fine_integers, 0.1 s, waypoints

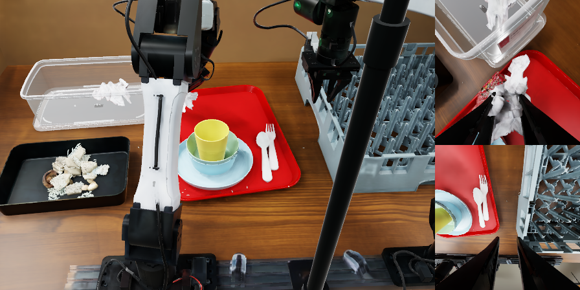R 314 -85 175, -1 1 -100, 0 -100 -1, 30. L 467 236 85, 21 40 -89, 79 -60 -8, 36. Camera -335 164 626, 75 -3 -67, -4 -100 0
31390,-8488,17457,-31365,-39,160,3004,46659,23561,8532,-25316,-12242,-5401,3560

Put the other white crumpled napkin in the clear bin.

31366,-8421,17450,-31438,-38,137,2926,47617,22521,16532,-25299,-12870,-7633,3031
